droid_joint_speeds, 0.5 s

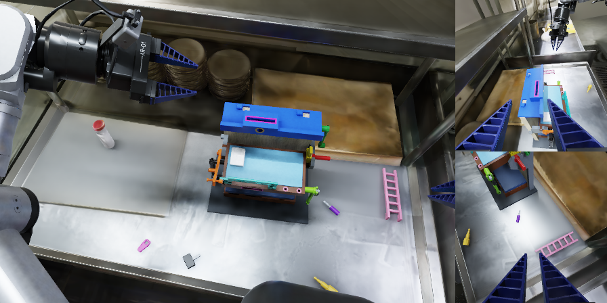R joints -104 -93 95 -73 37 -74 21, 446 -335 217, 26 56 -79, 91 -42 0, 20. L joints -92 78 -55 -52 -24 -84 -13, 484 194 424, 22 -93 -30, -97 -17 -19, 54. Camera 95 54 851, 50 10 -86, 19 -98 0

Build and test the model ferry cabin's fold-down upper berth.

[0.00, 0.00, 0.00, 0.00, 0.00, 0.00, 0.00, 0.80, 0.09, 0.08, -0.03, -0.25, -0.20, 0.06, 0.25, 0.46]
